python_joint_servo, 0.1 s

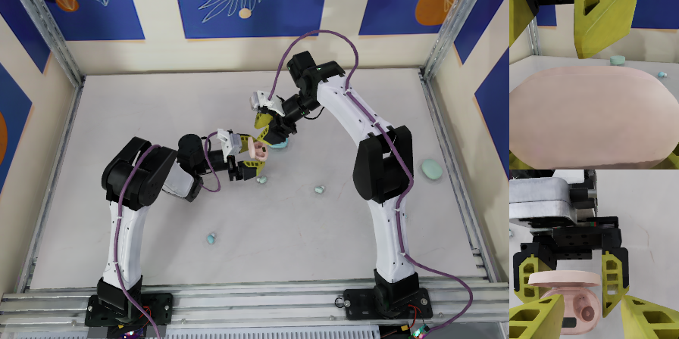R joints 22 129 120 -68 -49 -69, 399 -14 163, -14 76 -63, 99 14 -5, 38. L joints -23 129 52 76 57 0, 372 -11 99, 16 -99 -1, -99 -16 2, 58. Camera -179 -1 959, 51 0 -86, -2 -100 -2
right.servo_j([0.382, 2.244, 2.092, -1.188, -0.854, -1.197])
right.gripper.move(0.038)
left.servo_j([-0.407, 2.243, 0.912, 1.333, 0.997, -0.007])
left.gripper.move(0.058)

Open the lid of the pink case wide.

right.servo_j([0.339, 2.158, 1.979, -1.116, -0.865, -1.193])
right.gripper.move(0.037)
left.servo_j([-0.411, 2.212, 0.869, 1.348, 1.011, -0.006])
left.gripper.move(0.048)
